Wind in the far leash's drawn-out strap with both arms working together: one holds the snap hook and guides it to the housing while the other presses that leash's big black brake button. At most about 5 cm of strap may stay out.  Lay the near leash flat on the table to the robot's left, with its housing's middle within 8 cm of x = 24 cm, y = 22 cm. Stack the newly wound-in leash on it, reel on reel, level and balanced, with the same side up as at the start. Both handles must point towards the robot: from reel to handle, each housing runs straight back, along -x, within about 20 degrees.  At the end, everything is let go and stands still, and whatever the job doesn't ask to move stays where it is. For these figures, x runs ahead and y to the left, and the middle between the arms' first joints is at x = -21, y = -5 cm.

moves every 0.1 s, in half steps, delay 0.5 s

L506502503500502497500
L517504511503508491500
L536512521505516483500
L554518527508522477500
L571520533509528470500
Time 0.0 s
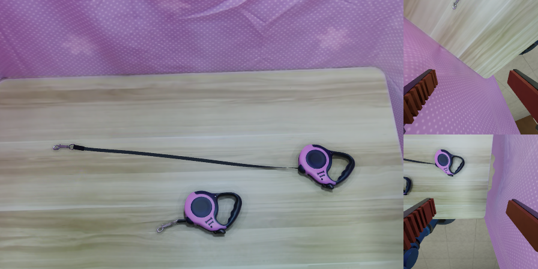C566 R597682335502600501600498503068 L404683331494599488571496430068

L584518537512532464500
L591512535515532459500
L597504535518532456500
L597496535520532456500
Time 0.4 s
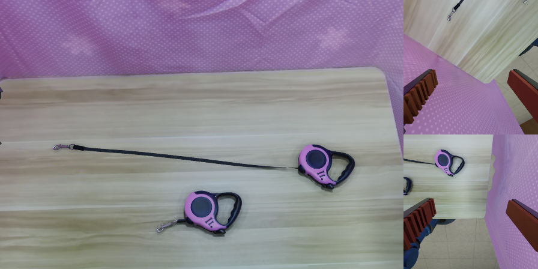C566 R597682335502600502600498503068 L410685334502599490564491423068

L591488532520530456500
L584480528522526457500
L574474524522520460500
L563470521519516466500
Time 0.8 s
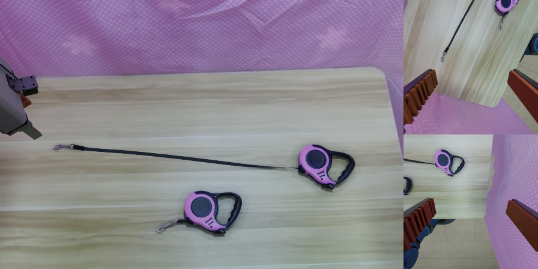C566 R597682335502600502600498503068 L428689341528596496539484409068

L547472518516512471500
L533476512512508479500
L519484507507504487500
L506492503
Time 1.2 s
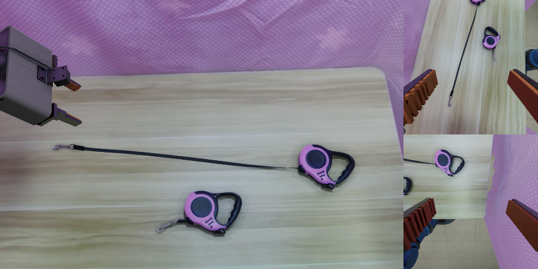C566 R597682335502600502600498503068 L447686348557582501514491401068

L501496501
hold
hold
L499496501
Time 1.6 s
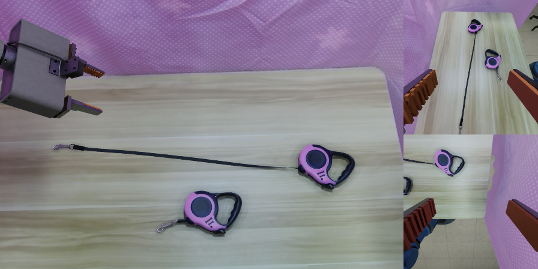C566 R597682335502600502600498503068 L456682351572569503505499400068

L499496501
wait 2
R499504501500502500500
R499514507500508497500
R499530513501514493500
R498544520503520489500
R495558523503526486500
R492568526505530486500
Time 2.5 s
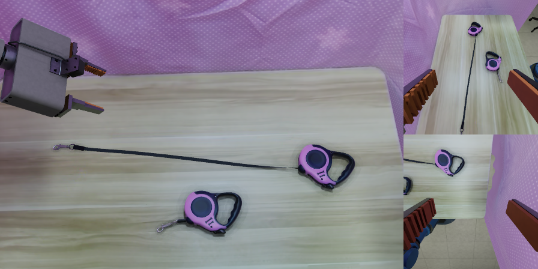C566 R597682335502600501600498503068 L457681351573568503504500400068

R489576528505532486500
R488582527508532486500
R482586524511532486500
R478586520514532488500
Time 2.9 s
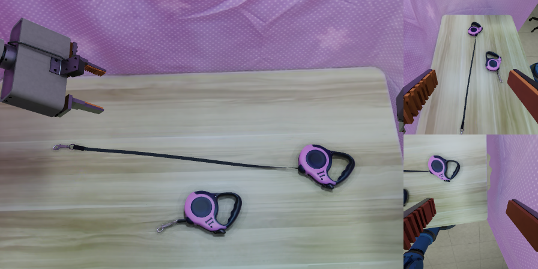C566 R597689338508600502599492489068 L457681351573568503504500400068

R472586517515530490500
R469586515515526493500
R466582509515524495500
R465574505516522498500
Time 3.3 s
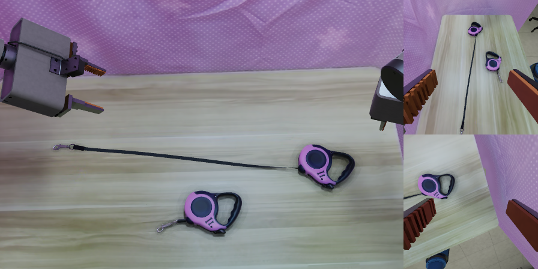C566 R595705344519598504592484464068 L457681351573568503504500400068

R463566501514518500500
R466558498513514501500
R472548498509510503500
R479534496506508503500
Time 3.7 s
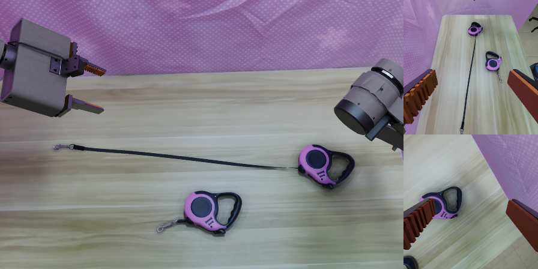C566 R589723347527596510580484442068 L457681351573568503504500400068

R487518496504506501500
R496506499
hold
hold
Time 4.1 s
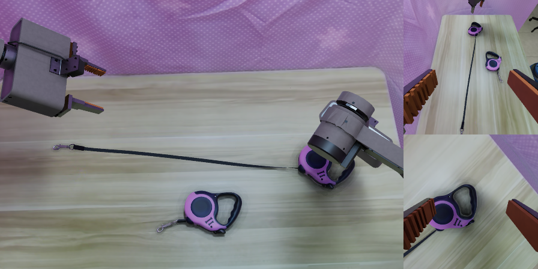C566 R582736348529594516571490430068 L457681351573568503504500400068

hold
hold
R503512497499498501490
R506524494499498501490
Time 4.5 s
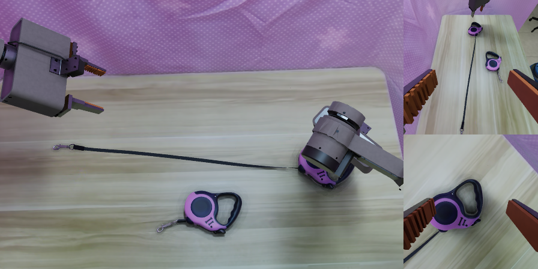C566 R580740347529594518568493427068 L457681351573568503504500400068

R508528494499500501500
R508524494
R510524493497500503488
R510526493497500503488
R511526494497500503495
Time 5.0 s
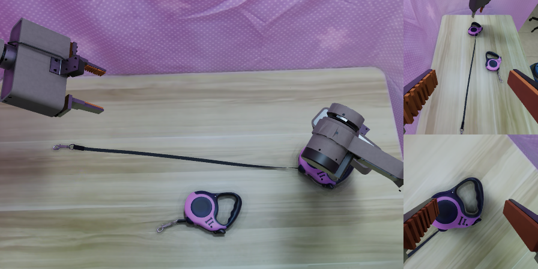C566 R579741347528594518569493428061 L457681351573568503504500400068

R511526494
R507516496
R506516497499500501492
R508524497497500503492
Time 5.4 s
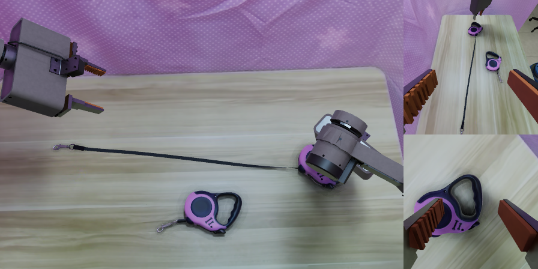C566 R581747346527595516569493428051 L457681351573568503504500400068

R510528496
R508526497
R507526498
R508526500499500501500
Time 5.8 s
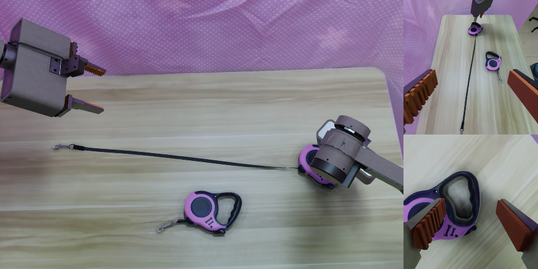C566 R582751345525596515570493429046 L457681351573568503504500400068

R508526500
R509526503
R507528504
R507526504
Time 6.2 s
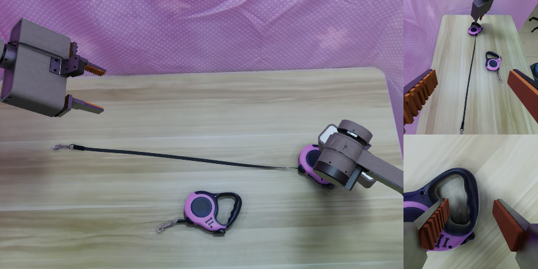C566 R584756344524596514570493429041 L457681351573568503504500400068

R504516501500500500460
R503504500500500500460
R503500500500500500483
R500500500500500500483
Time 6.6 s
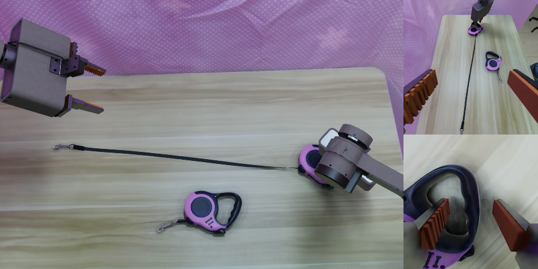C566 R585762344524596514570493429041 L457681351573568503504500400068

R500500500500500500484
R496468501
R489436500
R480410506503502503490
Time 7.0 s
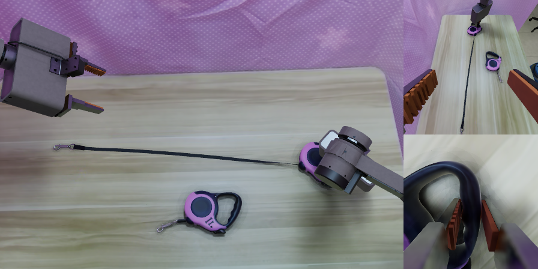C566 R586765345524596514570493429018 L457681351573568503504500400068

R472394512504502507490
R462394528509506514490
R455400538515510520490
R451400539516510524490
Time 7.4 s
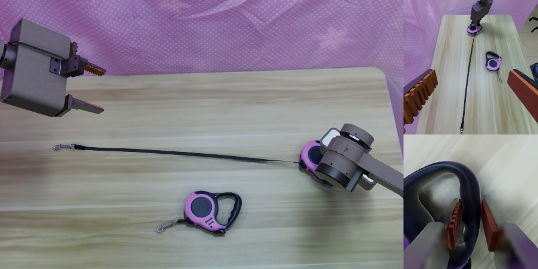C566 R586762345524596514570493429018 L457681351573568503504500400068

R450400538516508524490
R450398532516508524490
R450398529516508524490
R451396525516506524490
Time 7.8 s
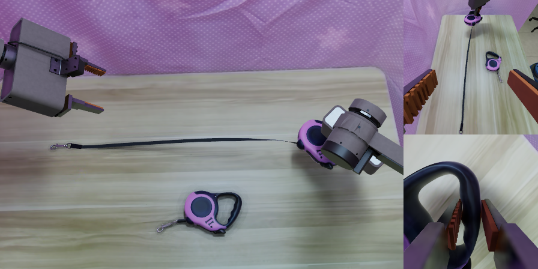C566 R580740349517597518567502426018 L457681351573568503504500400068

R451394519515506525490
R452394512515506525490
R452392509515504522490
R453392505515502522490
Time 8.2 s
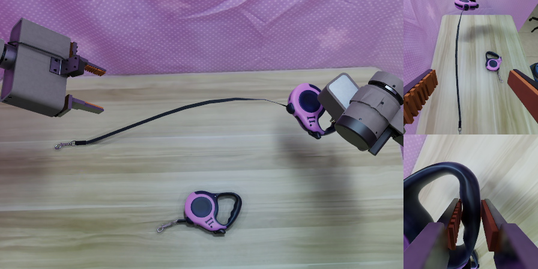C566 R569719356501596528560522423018 L457681351573568503504500400068

R453392502513502524490
R456392497513502524490
R456392491513502524490
R457392487513500524490
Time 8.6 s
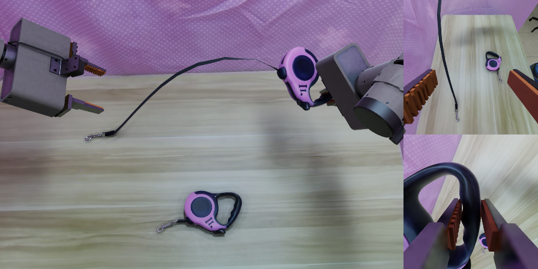C566 R559696360486591539551540424018 L457681351573568503504500400068

R459392482515500522490
R460392478513500521490
R460392475512498522490
R460394470512496522490
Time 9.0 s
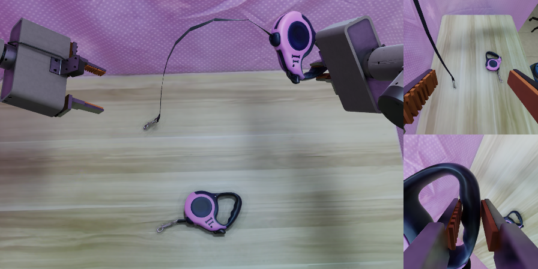C566 R549674360471583548542556428018 L457681351573568503504500400068

R463394464513496521490
R464396460512496520490
R465396458510496521490
R470412465510498518490
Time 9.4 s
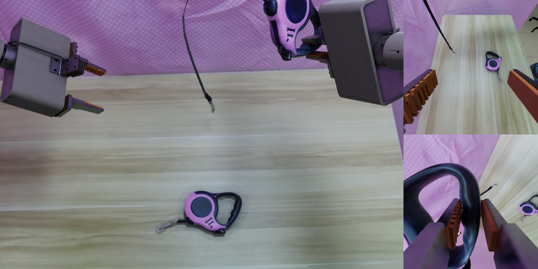C566 R540651356458572555531568434018 L457681351573568503504500400068

R475426471509498514490
R486460483504498507490
R494490494
hold
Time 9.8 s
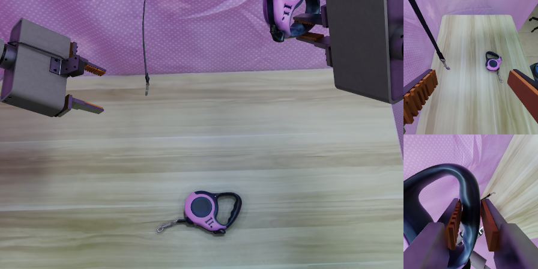C566 R533629348446560559521578441018 L457681351573568503504500400068

hold
hold
hold
hold
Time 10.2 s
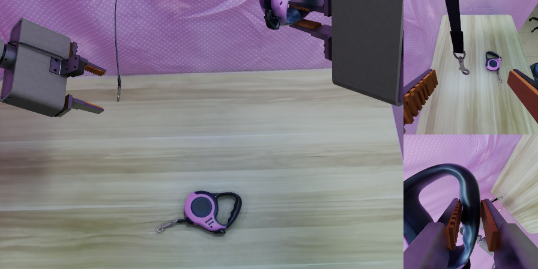C566 R529616343440552561515582445018 L457681351573568503504500400068

hold
hold
hold
hold
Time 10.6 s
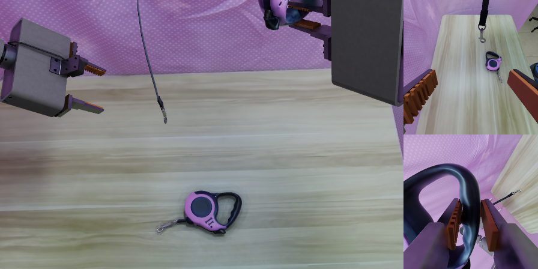C566 R528616343440552561516582445018 L457681351573568503504500400068

hold
hold
hold
hold
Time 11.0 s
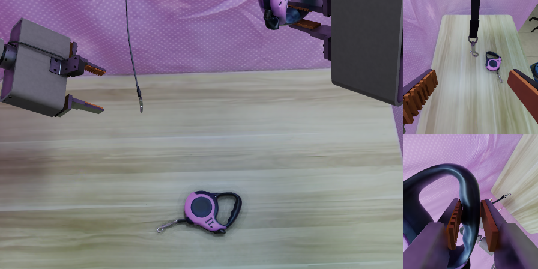C566 R528616343440552561516582445018 L457681351573568503504500400068

hold
hold
hold
hold
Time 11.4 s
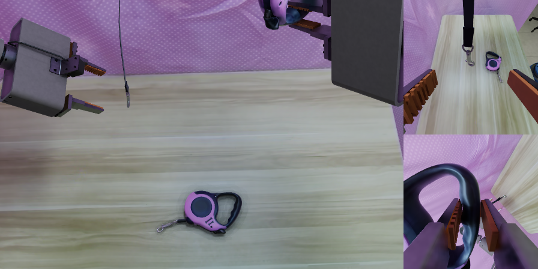C566 R528616343440552561515582445018 L457681351573568503504500400068

hold
hold
hold
hold
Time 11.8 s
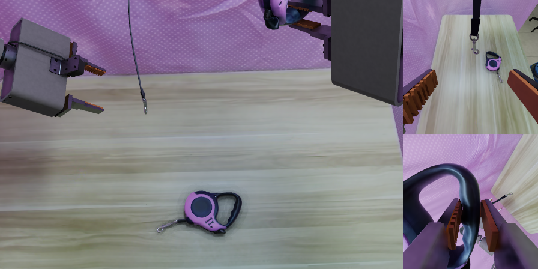C566 R528616343440552561515582445018 L457681351573568503504500400068

hold
hold
hold
hold
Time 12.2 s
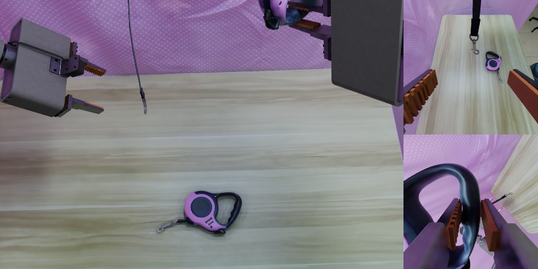C566 R528616343440552561515582445018 L457681351573568503504500400068

L537526502500506497500
L609574502500518489500
L624584495500522486500
L565542493498510493500
L513508498
hold
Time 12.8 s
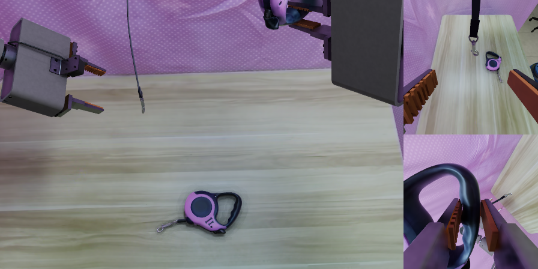C566 R528616343440552561515582445018 L458682351573568503504500400068

hold
hold
L500500500500502500460
L500500500500500500460
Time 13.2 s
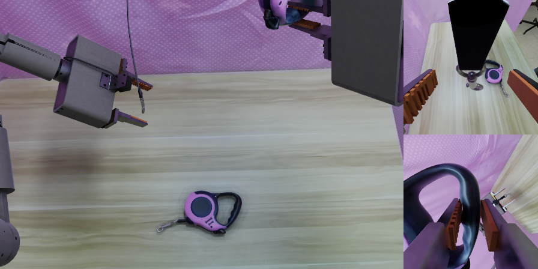C566 R528616343440552561515582445018 L475694351577563495494500400068

L500500500500500500460
L501500499500500500468
L500500500500500500487
L500500500500500500488
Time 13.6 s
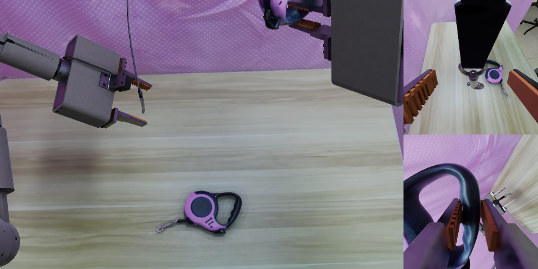C566 R528616343440552561515582445018 L475694351578563495494500400068

L500500500500500500488
hold
hold
hold
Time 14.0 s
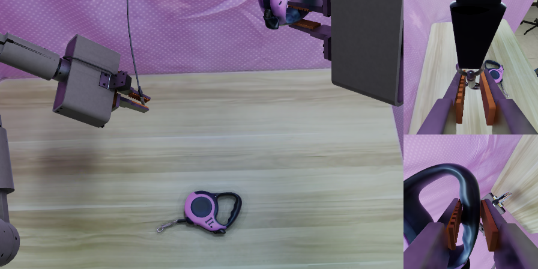C566 R528616343440552561515582445018 L475694351578563496494500400013

hold
R502516507496502499490
R508560527484508496490
R515618548470518491490
R524672559457526484490
R532714556449530478490
R540744542444534474490
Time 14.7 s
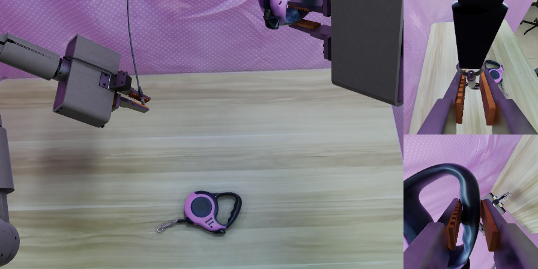C566 R528617343440552561515582445018 L475694351578563495494500400013

R548762519443538470490
R554762491444540466490
R556750465447538460490
R554728444453536460490
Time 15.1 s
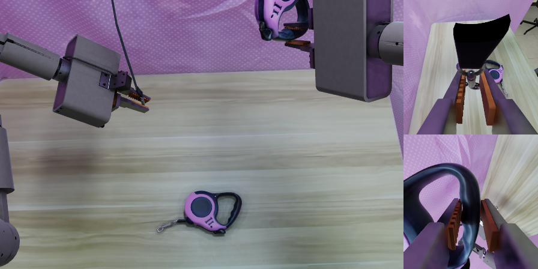C566 R532645353454571554511564424018 L475694351578563495494500400013

R550696428460532461490
R545662424468526464490
R537626430475520471490
R526588444483514478490
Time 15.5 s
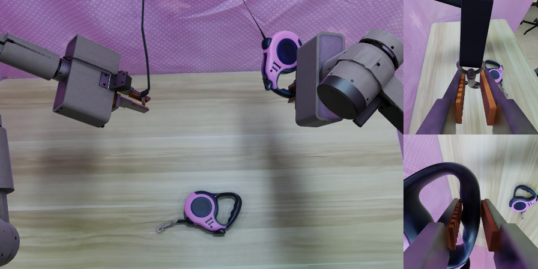C566 R544699356486595527494527404018 L475694351578563495494500400014

R514548466490508485490
R503518486497502494490
R500504497
hold
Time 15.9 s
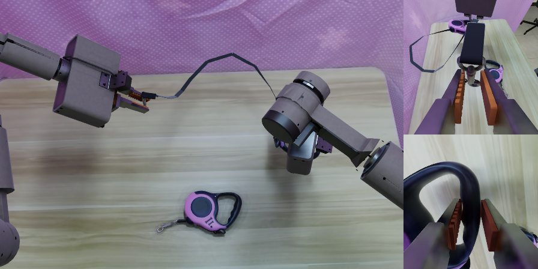C566 R553735343514599502477505403018 L475694351578563495494500400015

hold
hold
R500510500
R500524500
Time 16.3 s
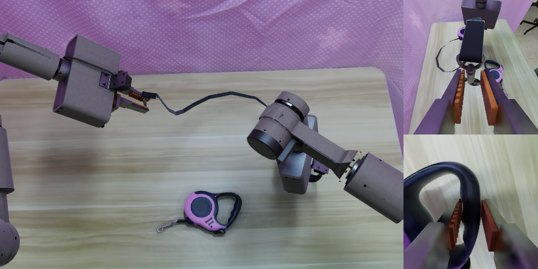C566 R556747335525597493471500404018 L475694351578563495494500400015

R501530499
R501526499
R500526500
R500528500
R500528500
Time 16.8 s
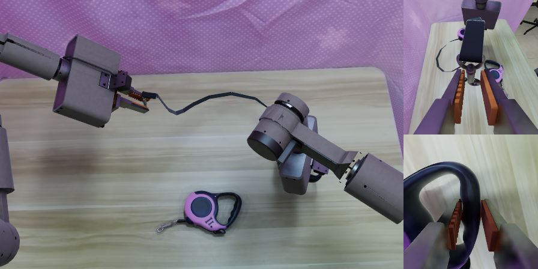C566 R556749335525597493471500404018 L475694351578563495494500400015

R500528500
R500530500
R500530500
R499528499
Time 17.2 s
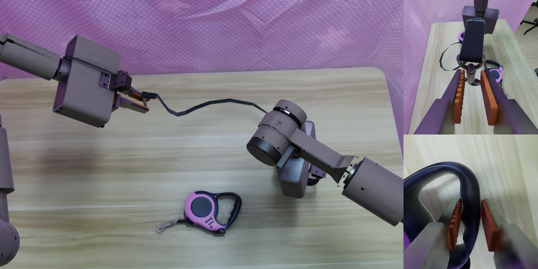C566 R557754335525597493471500404018 L475694351578563495494500400015

R500526497
R500514497499498499518
R500504500499500499518
R499500501500500500508
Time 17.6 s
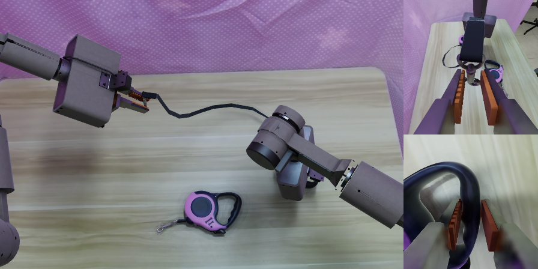C566 R557760336525597493470500405018 L475694351578563495494500400015

hold
hold
hold
R497480500
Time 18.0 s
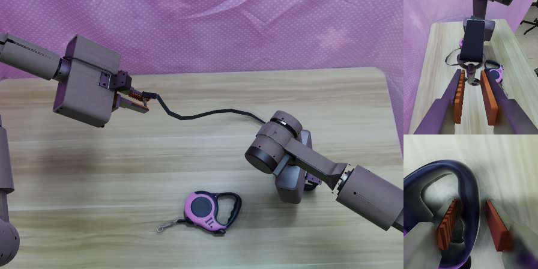C566 R557765335525597492470500404031 L475694351578563495494500400015

R494458500
R492440503
R490430504
R492436503
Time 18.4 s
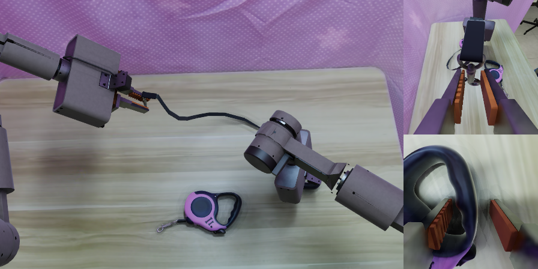C566 R557765335525597492470500404035 L475694351578563495494500400015

R492446503
R496472501
R497492500
hold
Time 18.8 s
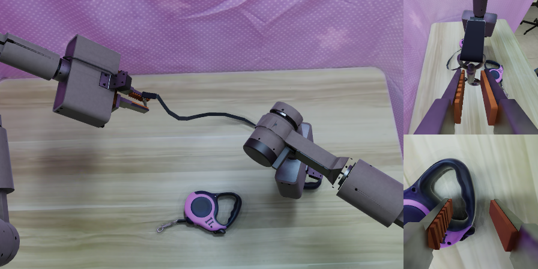C566 R556755336525596493470500404035 L475694351578563495494500400015

hold
hold
R500500500487454504500
R500500500476410508500
